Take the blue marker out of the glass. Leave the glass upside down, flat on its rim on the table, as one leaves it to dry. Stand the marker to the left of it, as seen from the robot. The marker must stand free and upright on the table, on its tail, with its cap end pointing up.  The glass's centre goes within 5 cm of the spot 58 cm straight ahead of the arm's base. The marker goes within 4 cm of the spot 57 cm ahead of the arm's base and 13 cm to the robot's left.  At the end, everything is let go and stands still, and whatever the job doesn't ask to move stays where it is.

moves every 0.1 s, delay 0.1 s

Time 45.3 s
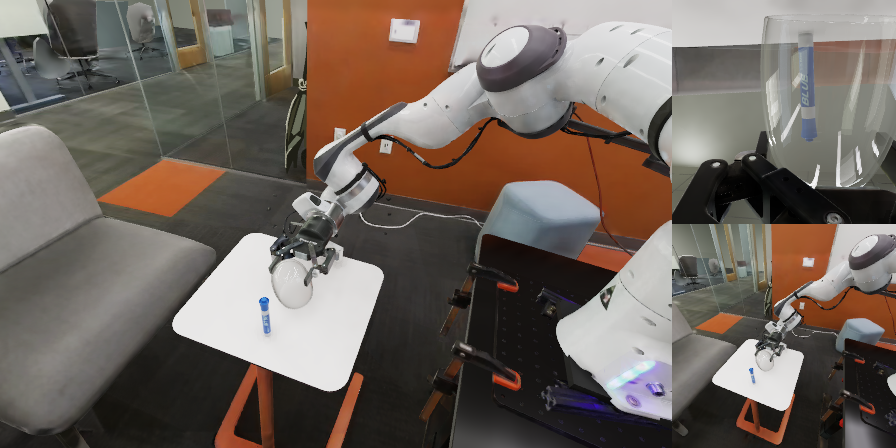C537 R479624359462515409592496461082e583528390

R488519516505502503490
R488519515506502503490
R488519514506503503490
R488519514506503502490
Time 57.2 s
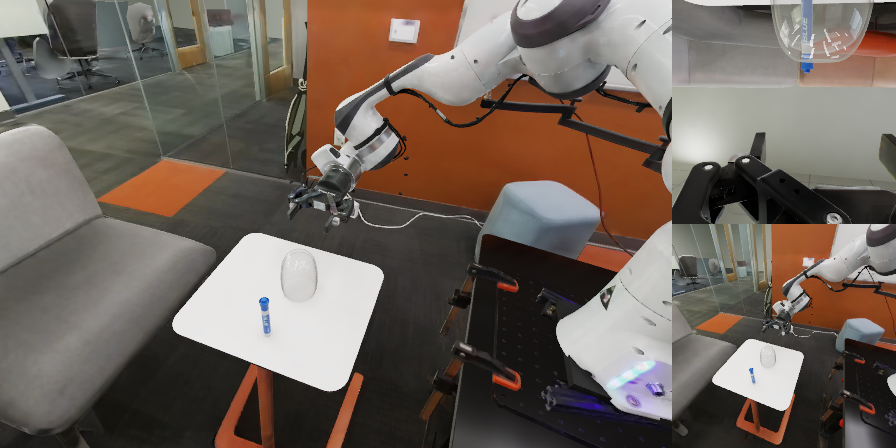C537 R487602379459519411591500458088e592511392

hold
hold
hold
hold
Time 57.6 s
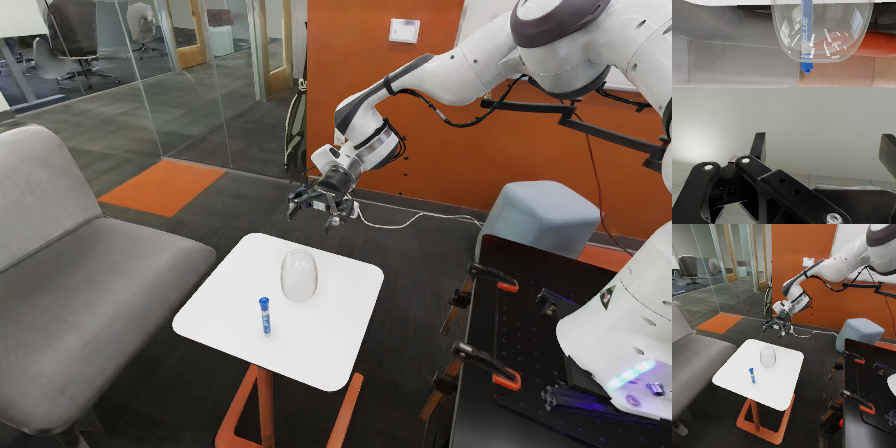C537 R487602379459519411591500458088e592511392

done
